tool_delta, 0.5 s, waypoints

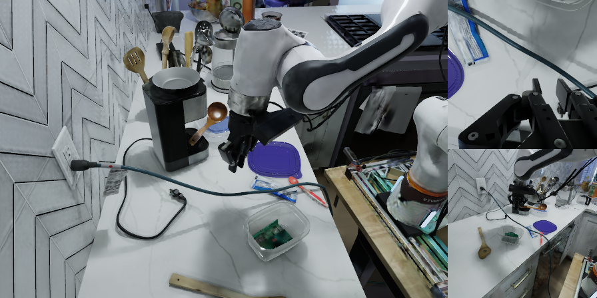R 30 532 551, -11 99 -6, -67 -12 -73, 26. Camera 688, 0 66 76, 100 0 0

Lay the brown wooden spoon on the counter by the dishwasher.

R365351505485496533501
